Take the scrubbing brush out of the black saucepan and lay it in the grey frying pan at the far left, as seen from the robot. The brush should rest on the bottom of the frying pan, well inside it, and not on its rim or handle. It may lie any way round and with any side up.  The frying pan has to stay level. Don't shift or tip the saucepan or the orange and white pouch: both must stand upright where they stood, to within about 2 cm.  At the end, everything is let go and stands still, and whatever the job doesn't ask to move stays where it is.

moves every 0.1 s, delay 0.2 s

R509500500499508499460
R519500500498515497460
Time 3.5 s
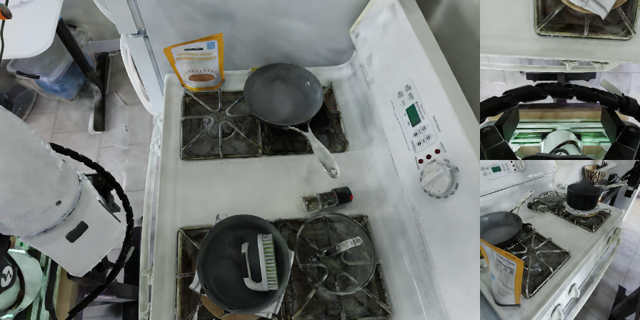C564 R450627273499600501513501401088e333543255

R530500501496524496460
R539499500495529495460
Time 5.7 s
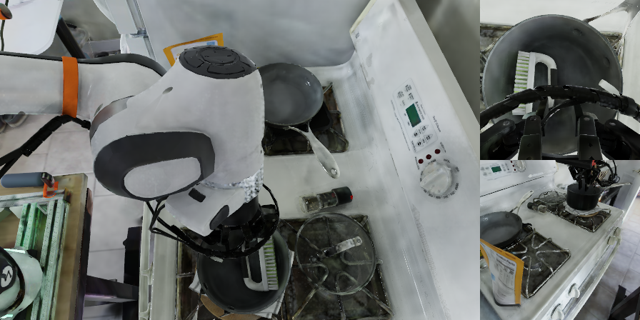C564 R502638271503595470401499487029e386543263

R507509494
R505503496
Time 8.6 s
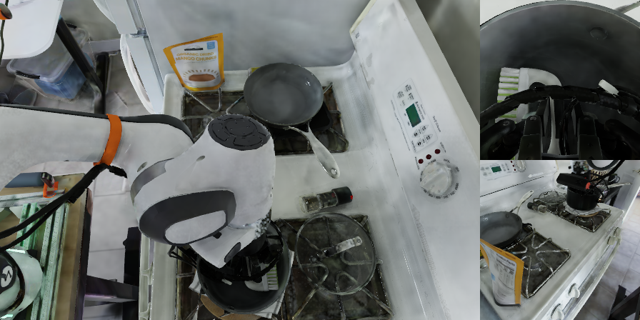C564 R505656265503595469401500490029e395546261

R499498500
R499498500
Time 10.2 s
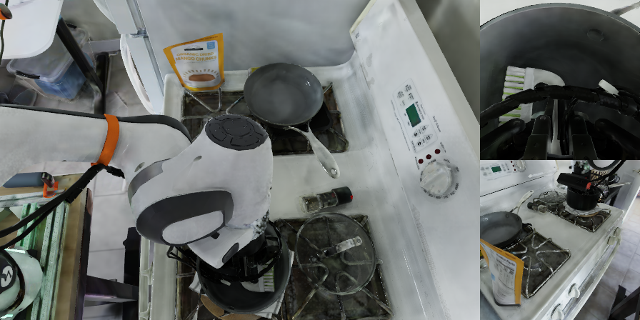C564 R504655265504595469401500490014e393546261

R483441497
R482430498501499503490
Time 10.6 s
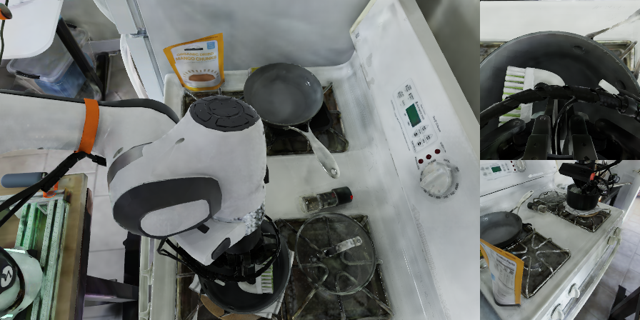C564 R502641263505594468400502492014e386543262

R503439522502485503490
R510454536502478504490
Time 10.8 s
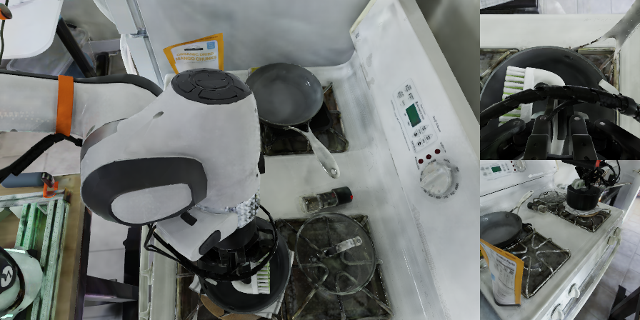C564 R500630263506594467401503490014e381541263

R515475550502474505490
R518490557502472505490
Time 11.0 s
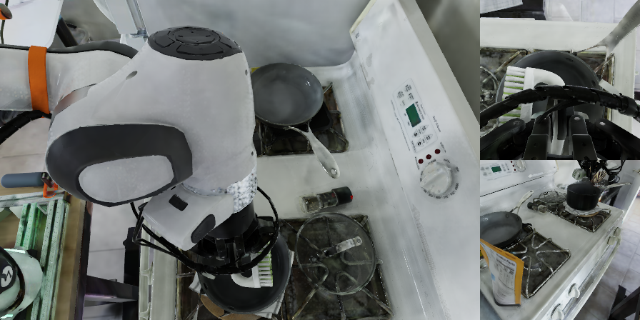C564 R501621267509594468402503482014e378541263

R521500561502472505490
R525505561502471505490
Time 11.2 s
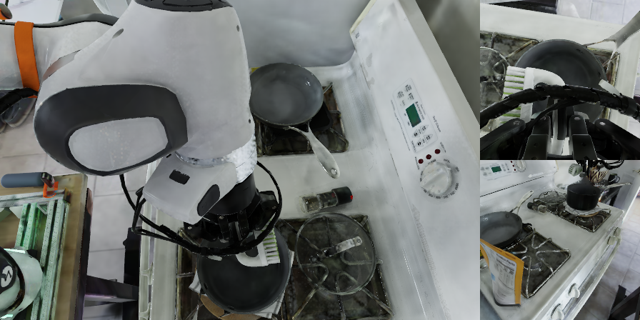C564 R502618274513594469405503469014e378541264

R529507561502471504490
R531508560501470503490
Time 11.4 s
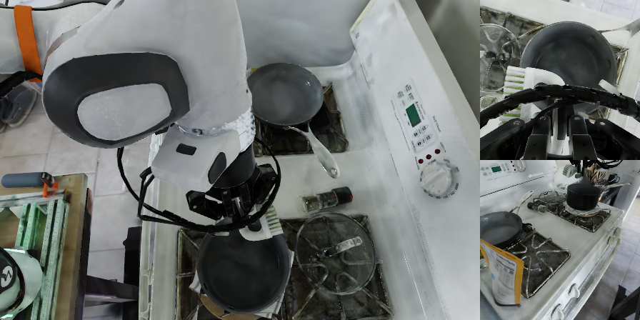C564 R504619284516594471410502457014e380541265

R532507559501470503490
R532506559500470502490
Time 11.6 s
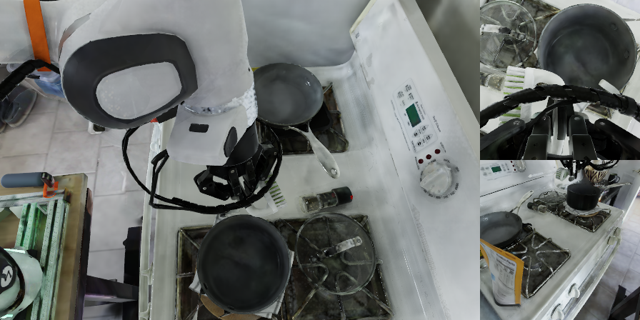C564 R506620292519595474416501445014e383542266

R532506560500470502490
R533505560500470502490
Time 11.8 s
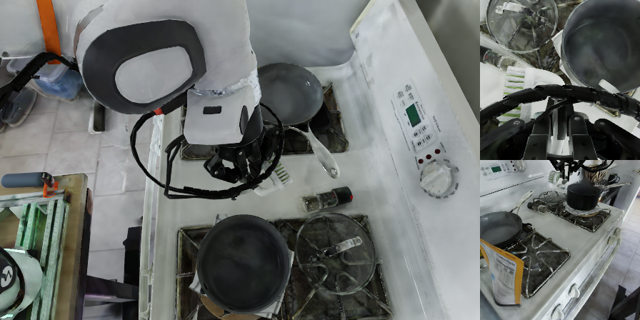C564 R509622301522595476425501434014e386543267

R533506561500470502490
R533506561500470502490
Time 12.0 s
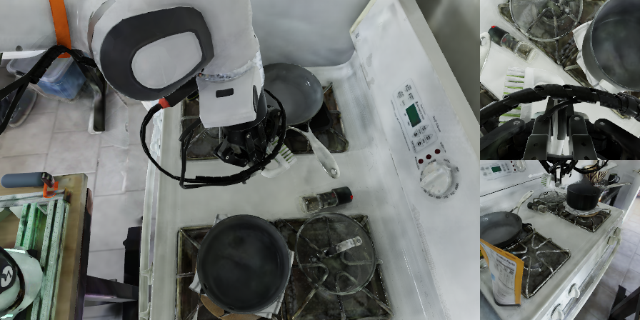C564 R512623310525595479435500424014e389544269

R534506561500470502490
R534506561501470502490
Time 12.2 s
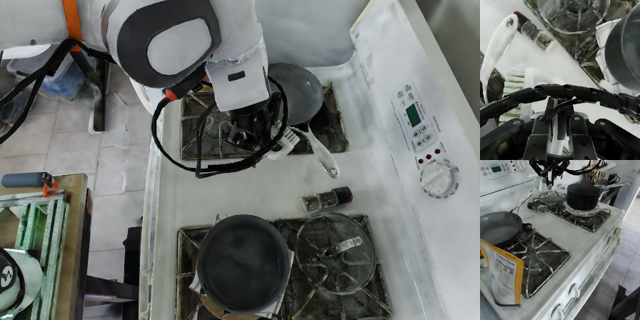C564 R515624319527595483446500416014e393546270

R534507561501470502490
R534509561501471502490
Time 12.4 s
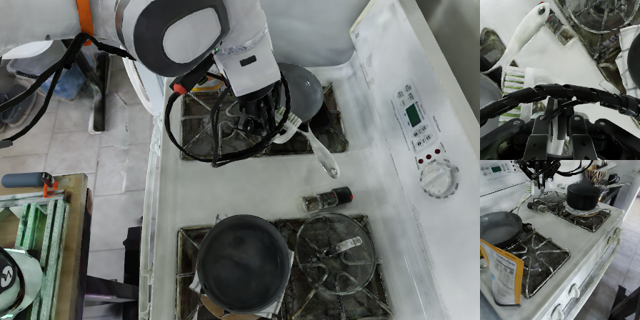C564 R517625327529595486458500409014e397548272

R533514560501471502490
R533519559501471502490
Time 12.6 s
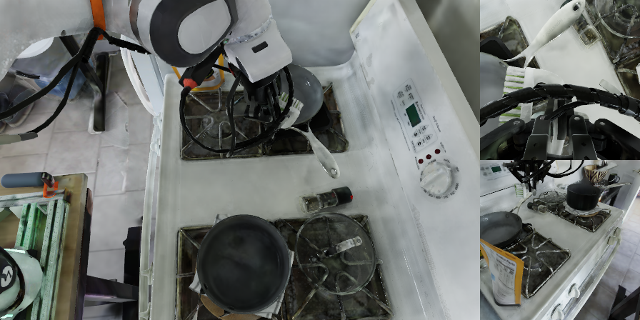C564 R520626336530595490471499404014e402551274

R532527556501470501490
R531534552501470501490
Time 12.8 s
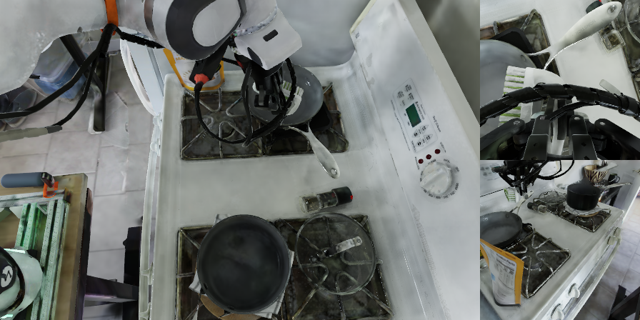C564 R522627342531595493481499402014e405554275

R529541545501475501490
R526545540501479501490
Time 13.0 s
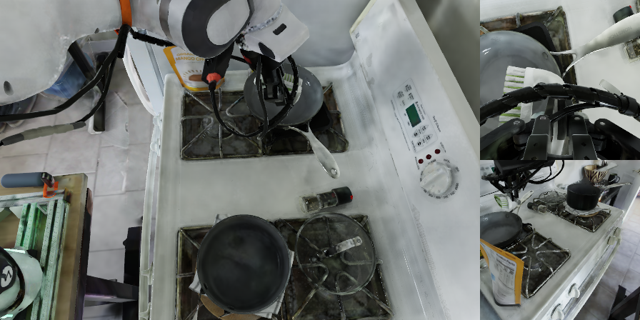C564 R525633352531595499499499400014e411559278

R523542531501486501490
R520537525501491501490
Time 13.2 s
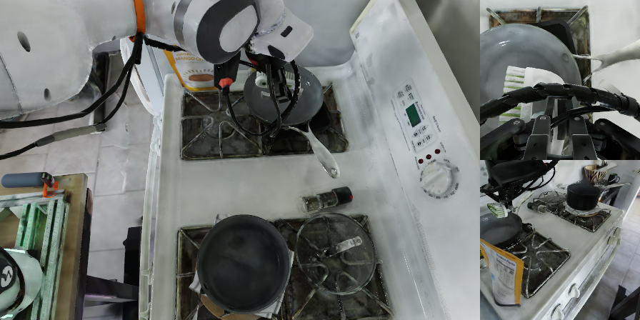C564 R527640358531595502509499400014e415563280

R518527518501495500490
R517519513501496500490
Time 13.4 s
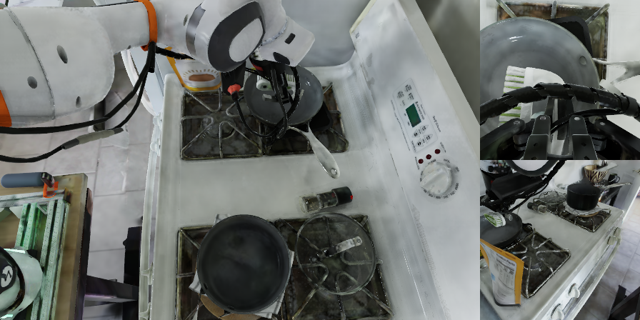C564 R528646362530595503514499401014e418567282

R516510507
R514504503
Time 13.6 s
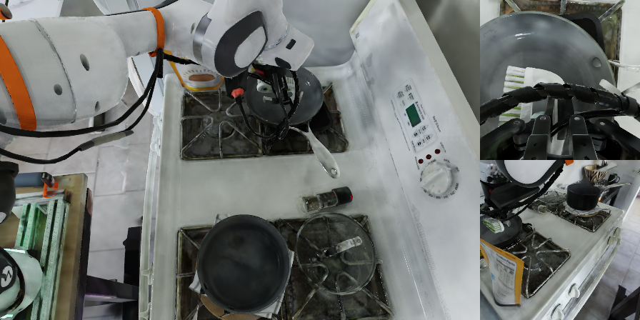C564 R529650364530595504515499401014e420570283

R513500501
R512499500
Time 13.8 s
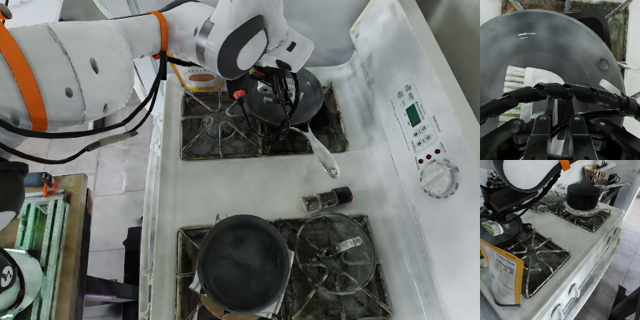C564 R529652365530595504515500401014e421571284

R512499500
R511499500
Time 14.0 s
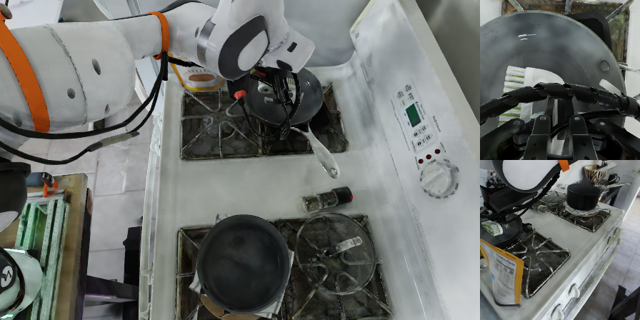C564 R530651365530595504515500401014e421571284

R510500500
R506501501
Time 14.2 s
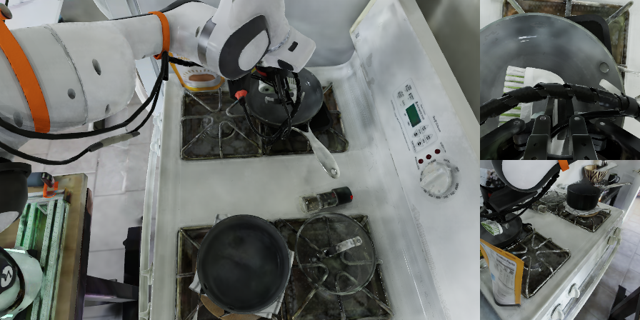C564 R531651365530595505516500401014e421572284

R503501501
hold
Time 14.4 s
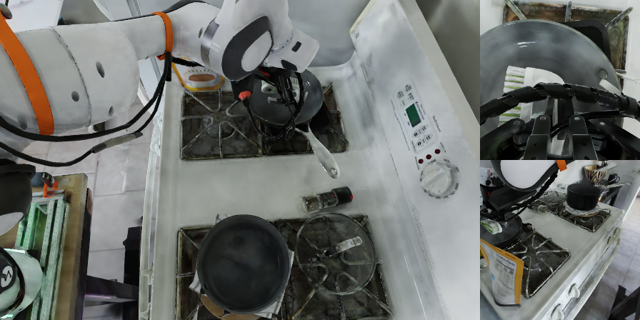C564 R532651365530595505517500401014e422573284

hold
R497499499
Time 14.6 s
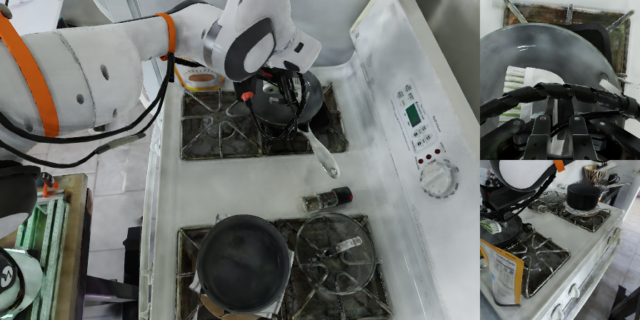C564 R533651366530595506518501402014e422573284

R497499498
R498499498
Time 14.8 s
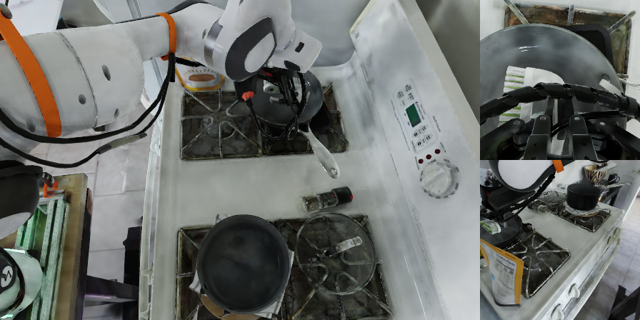C564 R533651366530595506518500402014e422574285

R498499498
R499499498
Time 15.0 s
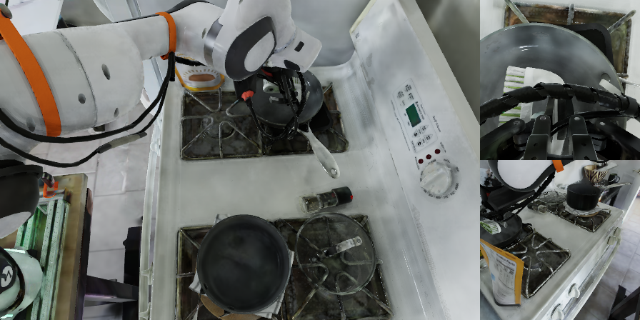C564 R533651366530595505518500402014e422574285

R499499498
R499499499
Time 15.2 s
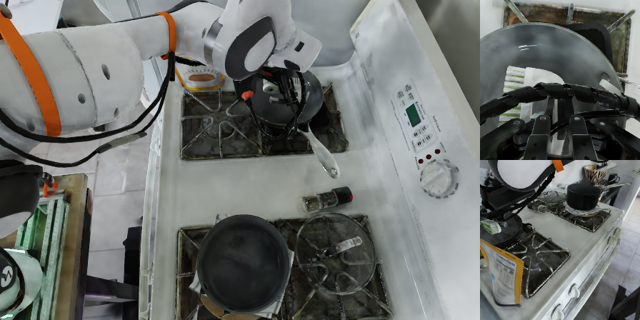C564 R533651365530595505517500402014e422573285

R499499499
R499499499
R499499499
R499499499
R499499499
R499499499
hold
R498504499
R498509499
R498514500
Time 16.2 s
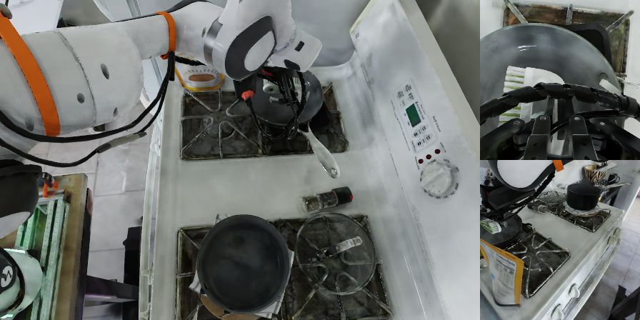C564 R533651365530595505517500402014e422573285

R498517500
R499518502
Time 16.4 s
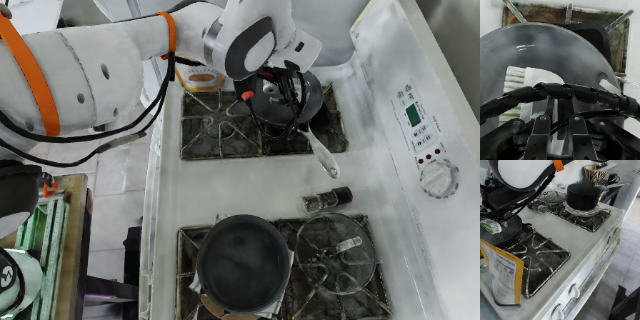C564 R533652365530595505517500402014e422573285

R501518503
R502517505
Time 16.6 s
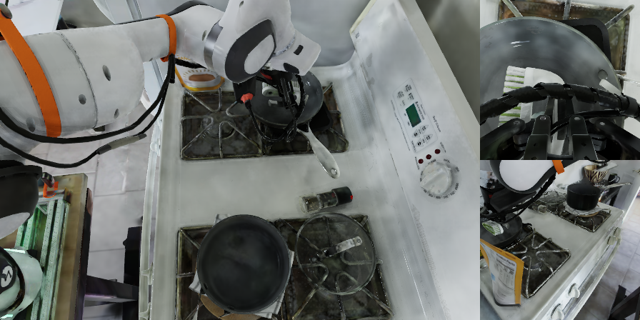C564 R532654364529596504517499402014e422573285

R503516506
R503513507
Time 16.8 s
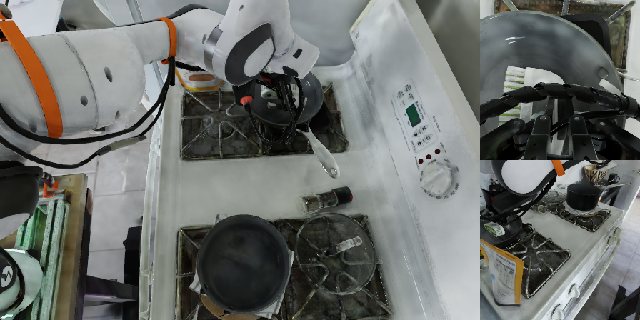C564 R532656364529596503518498402014e423574285

R503510507
R503507507
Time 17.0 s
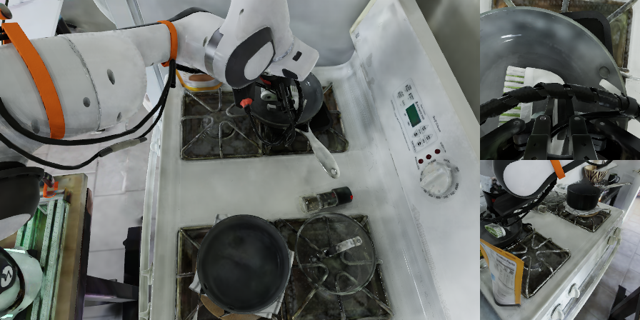C564 R532657363528596504518498402014e423574285

R503506507
R503506507
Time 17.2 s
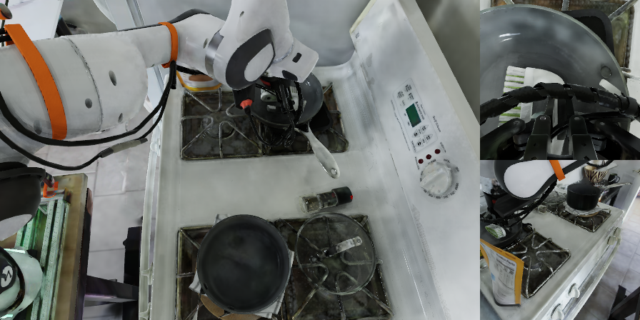C564 R532657364528596504518499402014e423574285

R503506506
R503506505
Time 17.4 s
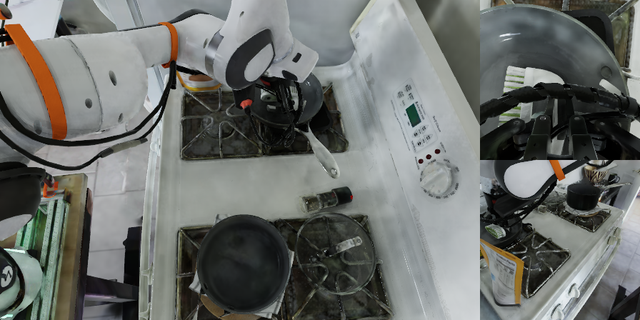C564 R532657364529596504518499402014e423574285

R502504503
R502502501
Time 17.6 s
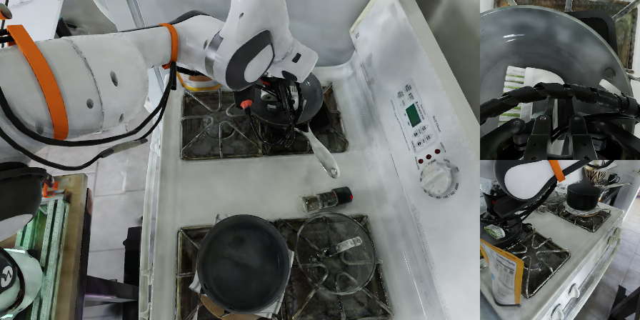C564 R532658365529596505518500402014e423574285

hold
hold
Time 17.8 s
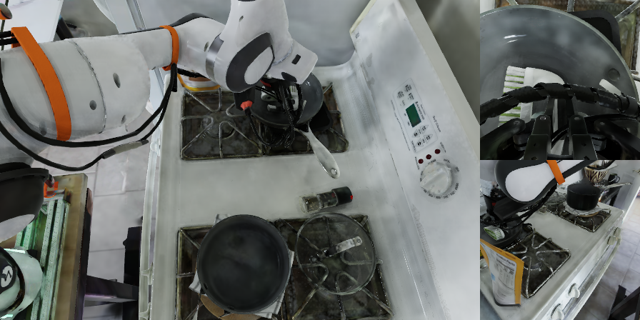C564 R532659365530595506518500402014e423575285

R500500500499501500514
R500500500500500500512
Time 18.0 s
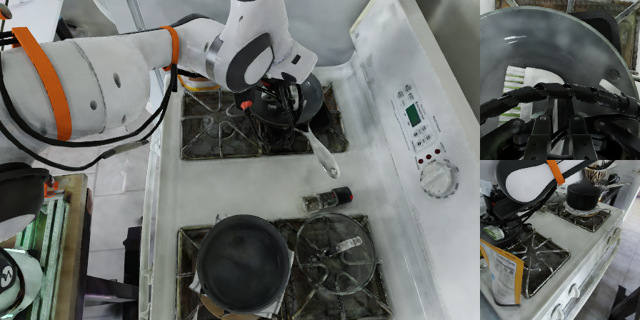C564 R532659365530595505517500402014e423575285

R500499500500500500512
hold
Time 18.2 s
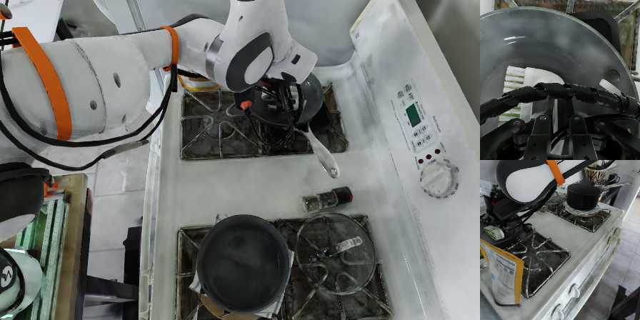C564 R532659365530595505517500401022e423575285

R497490499
R494480498
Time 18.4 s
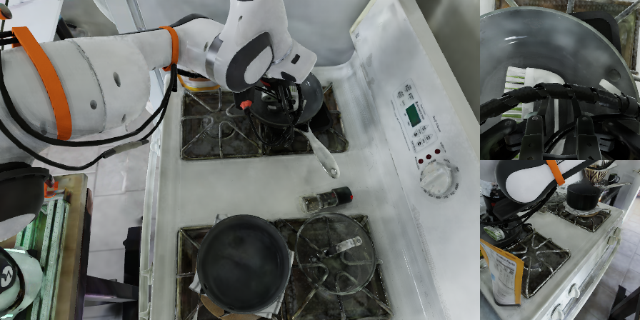C564 R532659365530595505517500401026e423575285

R490467498
R485456497
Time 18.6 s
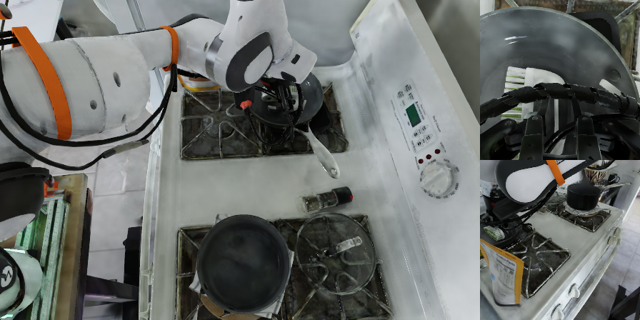C564 R532658365530595505517500401026e423574285

R477443495
R470435493
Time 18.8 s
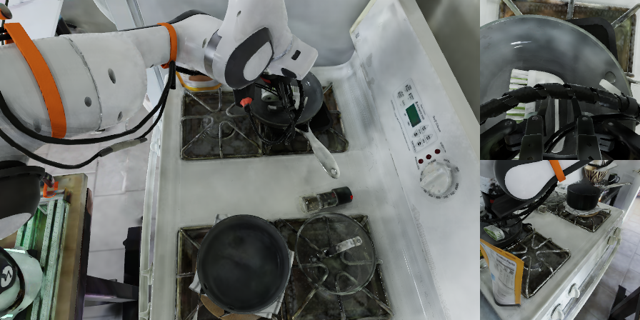C564 R533653366532594506517500401026e422573285

R467433492499500503500
R465434490499499504500
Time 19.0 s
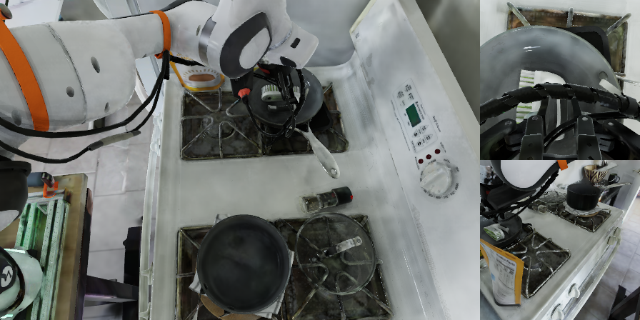C564 R531644366533594506516500401026e419569284

R468446490499498504540
R472458490499497504540
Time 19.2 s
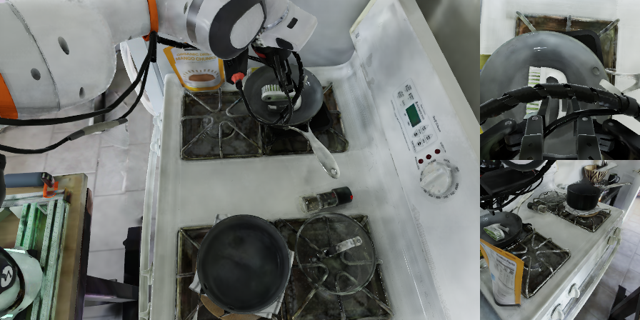C564 R528634366533594505515500401026e416565283

R479476491499497504540
R484491493499497504540
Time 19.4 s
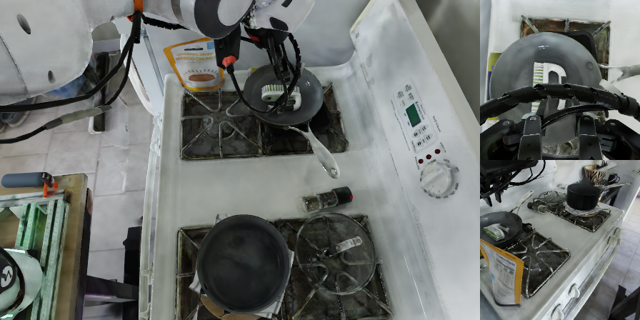C564 R525625365533594505514500401039e413562283

R487499494499497504539
R489502495499496504529
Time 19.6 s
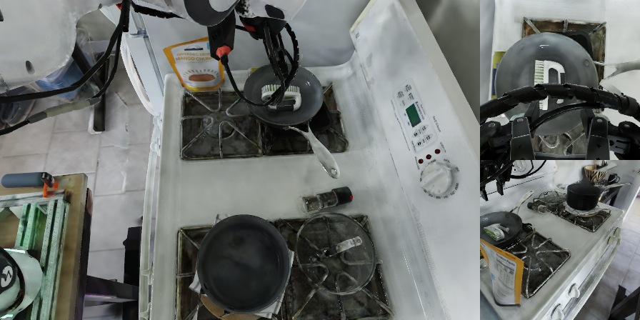C564 R524622365534594505514500401058e411560282

R489501495499497504520
R490500495499497504511
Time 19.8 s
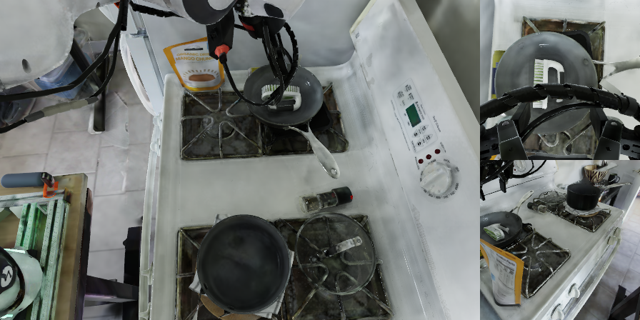C564 R524623365533594505514500401072e411560282

R491499496500497503500
R493498497500498502500
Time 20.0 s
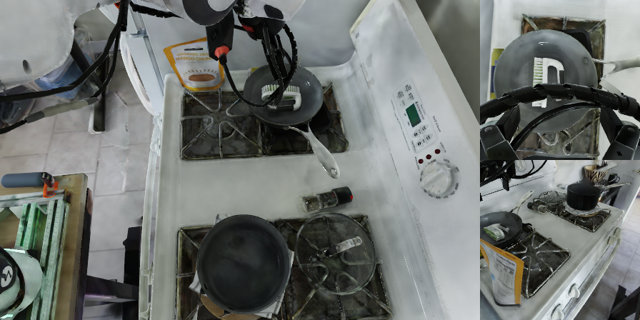C564 R523623364532595504515500401087e411560282

R495498498
R497499499
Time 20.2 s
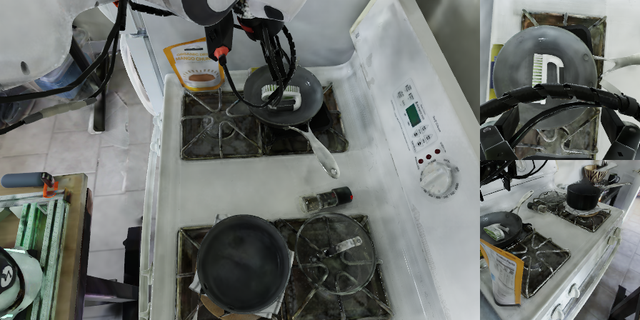C564 R522623364530595505516500401087e411560281

hold
hold
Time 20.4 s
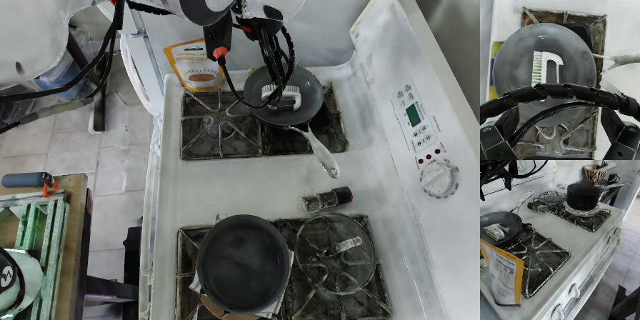C564 R521623363530595505517500401087e410559281

hold
R502500500
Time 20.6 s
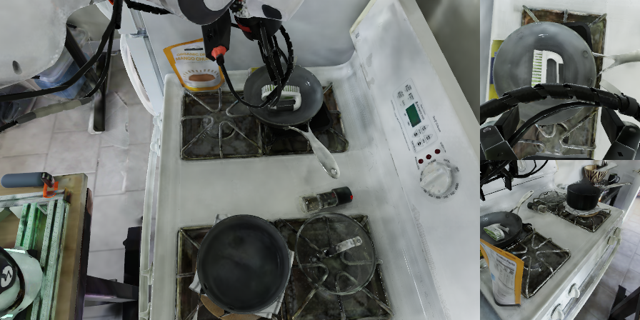C564 R521623363530595505517500401087e410559281

R502500501
R502500501
R502500501
R502500501
R502500501
R502500501
R502500501
R502500501
R502500501
R502500501
R502500501
R502500501
R502500501
R502500501
hold
hold
R501501502
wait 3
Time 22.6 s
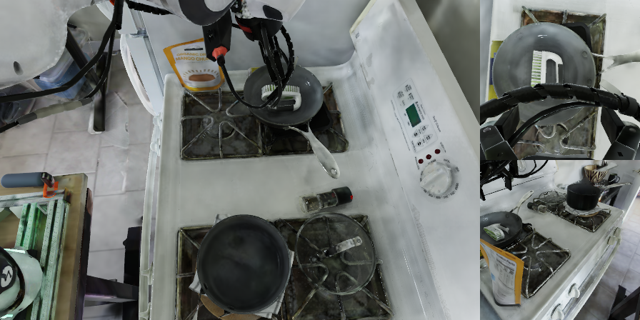C564 R521623363530595505517500401087e410559281

hold
hold
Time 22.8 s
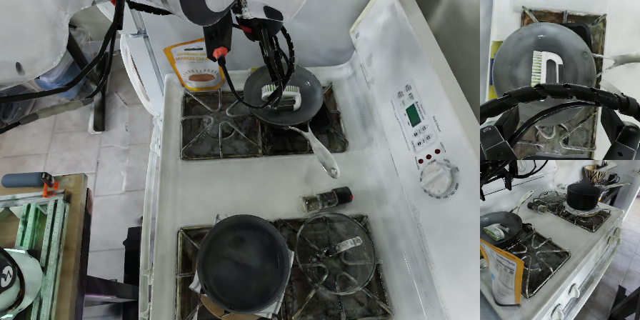C564 R521623363530595505517500401087e410559281

done
